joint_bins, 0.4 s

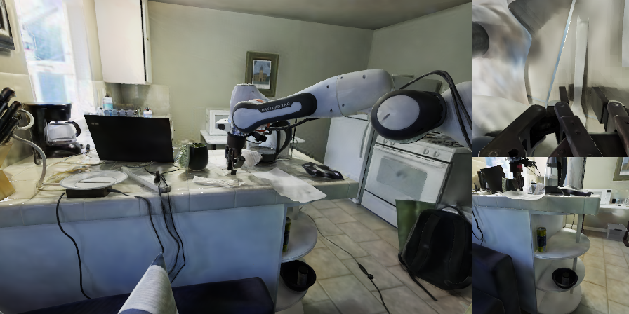R joints 10 56 13 -50 -17 117 -66, 812 217 20, 20 0 -98, -98 5 -20, 31. Camera 44 669 337, 82 -50 -28, -51 -86 5

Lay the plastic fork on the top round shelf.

128 129 128 126 127 130 129 87
